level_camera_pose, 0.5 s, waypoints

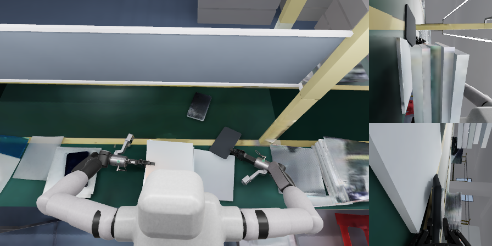R 290 1140 401, -81 22 54, -16 -97 16, 17. L -147 1064 293, 99 0 -15, 0 -100 0, 60. Camera 1175, 1 89 45, 100 -1 0
R573785350419522554484403516017 L463766323599500485500400500060

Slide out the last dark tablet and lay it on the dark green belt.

R573785351418520554485402515000 L463766323599500485501400500019
